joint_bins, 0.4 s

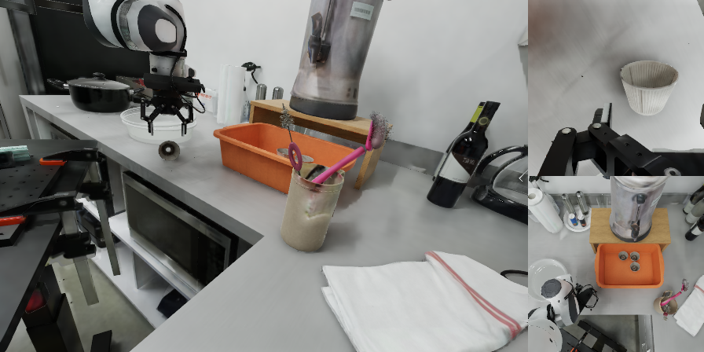R joints 5 20 21 -146 -25 163 -40, 371 228 71, -1 0 -100, -100 2 1, 82. Camera 318 -512 299, 43 80 -42, 90 -41 14

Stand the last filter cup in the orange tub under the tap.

117 123 141 139 176 93 133 255
